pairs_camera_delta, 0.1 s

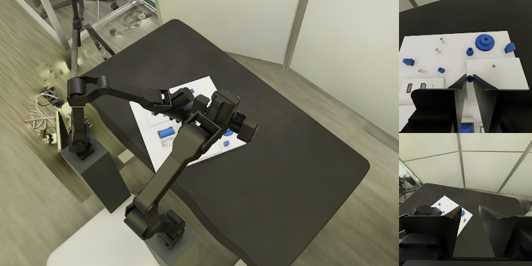R 94 -64 954, 40 -35 85, 86 46 -21, 33. L -23 -51 1319, 55 23 81, 35 81 -47, 9. Camera 1178, 0 -51 -86

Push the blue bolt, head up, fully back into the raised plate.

R: position x=+0 y=+0 z=+0 grip=+1 | L: position x=+42 y=+28 z=-14 rotation rx=-1.1 ry=+2.5 rz=+8.9 grip=-9
